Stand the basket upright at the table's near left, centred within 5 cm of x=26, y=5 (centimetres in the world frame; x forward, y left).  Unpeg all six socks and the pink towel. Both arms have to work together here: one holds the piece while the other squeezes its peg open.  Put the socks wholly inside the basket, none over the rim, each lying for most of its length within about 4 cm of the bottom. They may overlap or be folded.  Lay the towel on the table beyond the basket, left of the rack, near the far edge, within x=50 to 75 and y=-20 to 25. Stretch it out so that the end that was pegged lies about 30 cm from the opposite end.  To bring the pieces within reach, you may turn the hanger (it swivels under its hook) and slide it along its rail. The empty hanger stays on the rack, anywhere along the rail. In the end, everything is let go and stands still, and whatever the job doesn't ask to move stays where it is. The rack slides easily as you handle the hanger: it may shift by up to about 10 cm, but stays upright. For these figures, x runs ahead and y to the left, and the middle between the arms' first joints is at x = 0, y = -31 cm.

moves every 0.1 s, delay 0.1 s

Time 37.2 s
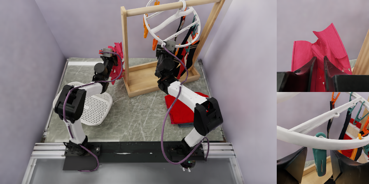C559 R545646408525474593596498474045 L470671425524472593596494474012

R499503502 L488507565503490488490
R498504499 L471516549501489485490
R497505496 L458523536498488482490
R495508485 L442529520496487478490
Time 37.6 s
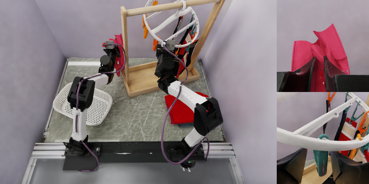C559 R545646408526475593596498473045 L468674443512467594598487483012

R492510475 L434527512497487475490
R490512462 L431527507498487473490
R492509453500498501500 L430535504497487472490
R507501451501496501500 L433544502495487472490
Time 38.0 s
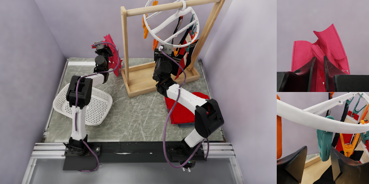C559 R543651404525478594596496473045 L452679447494470595595470496012

R519498453501495501500 L435548501494488471490
R532496459501492501506 L437552500493488470490
R536499465499489501506 L438556500491488470490
R528506477497488500506 L440561500489488469490
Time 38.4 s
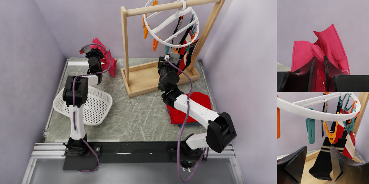C559 R548648388522477595597499477048 L430688447472479594583445512012

R517512485495488498500 L443566500487489469490
R498519495494489497500 L447571499485490469490
R490525501493491496500 L450574498484491470490
R489523502494493497500 L454574498484492470490
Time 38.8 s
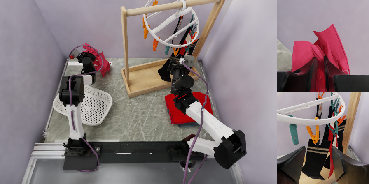C559 R557644382518475595598502482052 L415699447460494591566429524012

R492519502496495498500 L458572499484492471490
R494517501497496498500 L466566500485493472490
R495515501497497498500 L473560501485493473490
R496512500498497499500 L481555501486494475490
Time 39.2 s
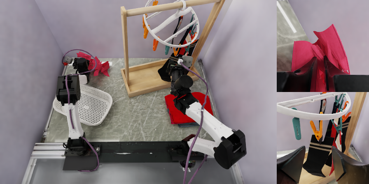C559 R555648383513479597599499486052 L400718446451520585541420543012

R497504500 L485553500486494477490
L489548498488496481490
L491543496489497485490
R501499499 L494533496492498489490
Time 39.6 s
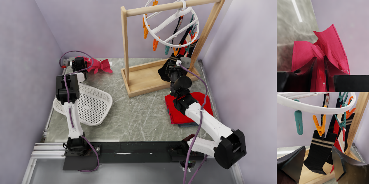C559 R554650383511480597599498488052 L396727447451536580525418552012

R501499499 L496523498495499492490
R501499499 L497516499498499495490
R501498499 L497514500498500496490
R502497499 L496513500498500496490
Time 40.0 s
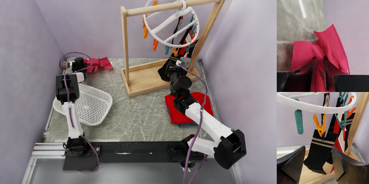C559 R554651383511481598599498489052 L396732446452543577519420557012

R502497499 L496513500498500496490
R502497499 L496512500499500497490
R501498499 L497510499
L499507499
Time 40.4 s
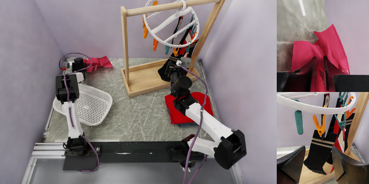C559 R554650383511480597599498489052 L395733447454544577517419556012

L499506498
L499506498
L499505498
L499505498
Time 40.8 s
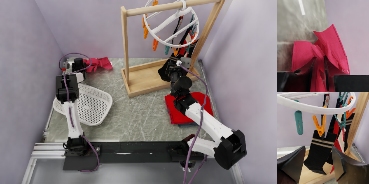C559 R554650383511480597599498489052 L395733447455544577516419556012

L500505498
L499505497
L500505497
L500505497
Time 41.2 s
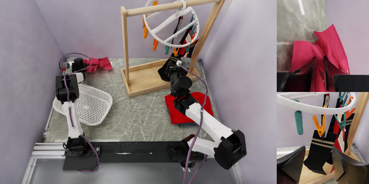C559 R554650383511480597599498489052 L395733447455544578516418556012

L499505497
L500505497
L500505497
L500504497
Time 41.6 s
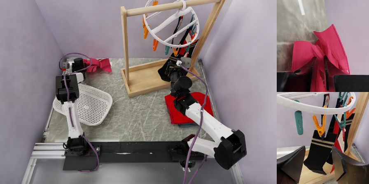C559 R554650383511480597599498489052 L395733447455544578516418556012

L500504497
L499505497
L500505497
L500505497
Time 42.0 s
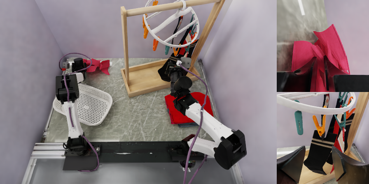C559 R554650383511480597599498489052 L395733447455544578516418556012

L500504498498498500506
L499504499498498500500
L499503501499495499514
L499499504500494498513
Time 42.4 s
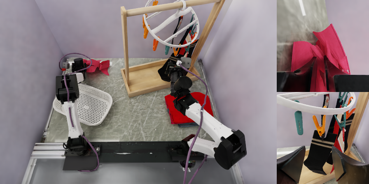C559 R554650383511480597599498489052 L395734447454544577517419556013

L500497506501492497526
L500482513507492497516
L500481513507492496517
L502485511506493496507
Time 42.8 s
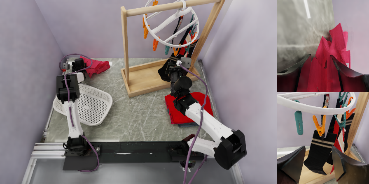C559 R554650383511480597599498489052 L393737446450547573515422561039

L503486510506495496505
L503487509506496496500
L504487508506497496500
L504487508506497496500
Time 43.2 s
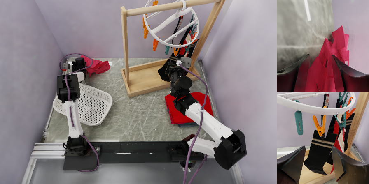C559 R554650383511480597599498489052 L392736446447547571513422561045

L504487508506498496500
L504488508506498496500
L504488508506499497500
L504488507505500498500
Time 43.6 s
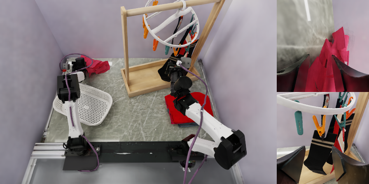C559 R554650383511480597599498489052 L392737447447547570510421561045

L504488507505501499500
L503488506504501500500
L502488505504501500500
L501489505503501500500
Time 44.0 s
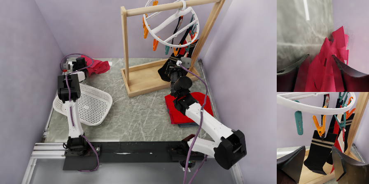C559 R554650383511480597599498489052 L393736447447547570508420560045

L500491504503501500500
L500491504503501500500
L500493503
L500494502
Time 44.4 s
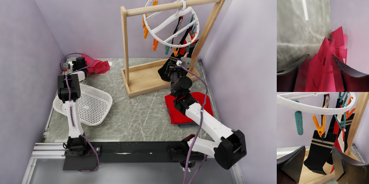C559 R554650383511480597599498489052 L393735448447546571508419559045

L500495501
L500495501
L499496500
L499497500
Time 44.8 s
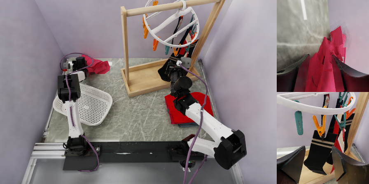C559 R554650383511480597599498489052 L394735449448546572508419557045

L499497499
L499497499
L499497499
L499497499
L499497499
L499498499
L499498500
L500497500
L500497500
L502495497499502502500
L504493494498503504500
L509488487494507508500
L513487481491511512500
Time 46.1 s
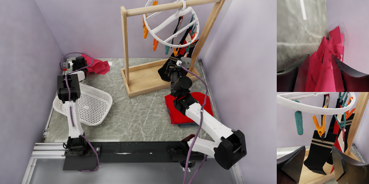C559 R554650383511480597599498489052 L394733448448545573510419557045

L514489481487517518500
L514492484484522523500
L513497489480527528500
L511503491477530531500
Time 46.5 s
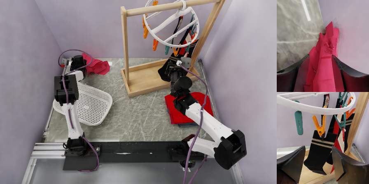C559 R554650383511480597599498489052 L395726444450543575525424560045

L509506491475531533500
L507507490474532534500
L505503491475533534500
L504498493476533534500
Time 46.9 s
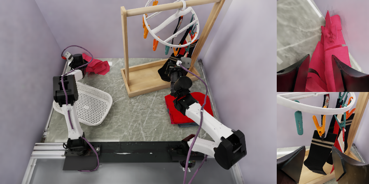C559 R554650383511480597599498489052 L398725442460546579564451560045

L504493495478532533500
L503492495479531532500
L502496495482525525500
L501499495485519520500
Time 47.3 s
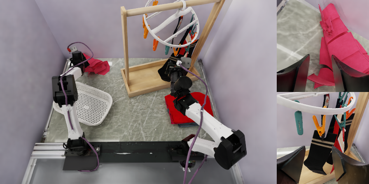C559 R554650383511480597599498489052 L400723441469550581588484544045

L501502495489513512505
L501503496493508508500
L501502498495505504500
L501500500497503502500
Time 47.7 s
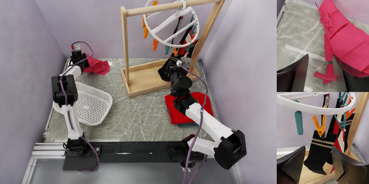C559 R554650383511480597599498489052 L400723439472553580594498534049

L501500500498502501500
hold
hold
hold
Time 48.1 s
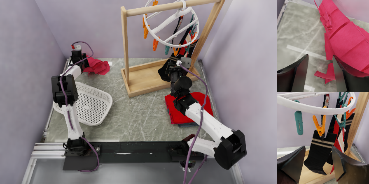C559 R554650383511480597599498489052 L400723439473554579595500533049

hold
hold
L500502500
L500502500
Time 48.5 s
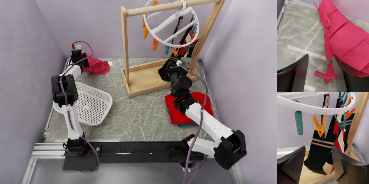C559 R554650383511480597599498489052 L400722439473554579595500532049

L499502505500498500500
L500503510500496500500
L499506521501492500500
L497516528499487500500
L499531530497484499494
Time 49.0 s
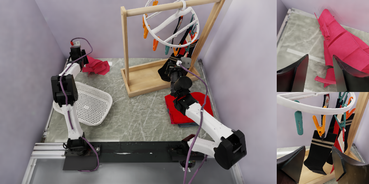C559 R554650383511480597599498489052 L399715445471550582594499534049

L501541528494482499494
L499543520493484499495
L494539515494486499500
L489538508494489499500
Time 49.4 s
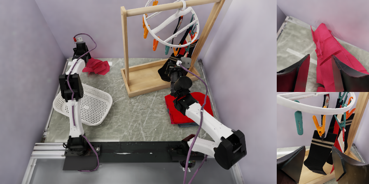C559 R554650383511480597599498489052 L400719456463549579590499543044

L487537506494492499500
L487537506494494499500
L488539505494495499500
L490538502494495499500
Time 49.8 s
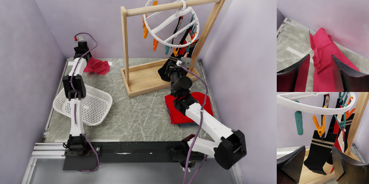C559 R554650383511480597599498489052 L399721461460549578589499546044

L490536499494495499500
L490532496494495499500
L490527495495495499500
L490526494496495499500
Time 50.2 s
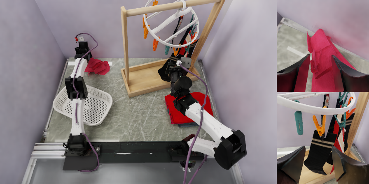C559 R554650383511480597599498489052 L399724463460550577589500546044

L490526494496495499500
L491526494496495499500
L491526494496495499500
L492525495496496499500
